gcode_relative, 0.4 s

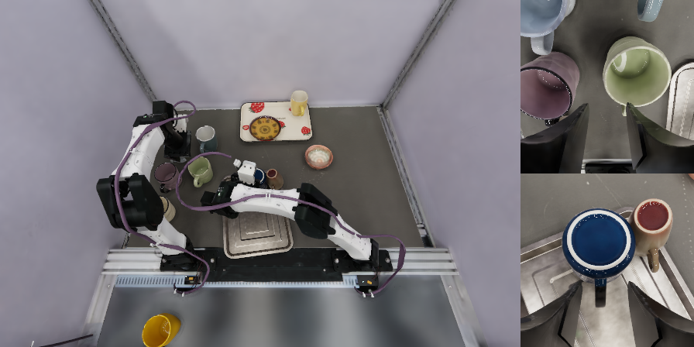R 248 78 103, 82 -31 -47, -33 -94 5, 49. L 354 338 152, 34 0 -94, 0 -100 0, 40. Camera -108 18 852, 48 3 -88, 0 -100 -4

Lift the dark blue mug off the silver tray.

T1 G91 G1 X0.0 Y-1.7 Z-36.9 A0.0 B-1.4 C1.0 S47.4
T2 G91 G1 X1.6 Y0.4 Z-1.5 A0.0 B0.0 C0.0 S40.2
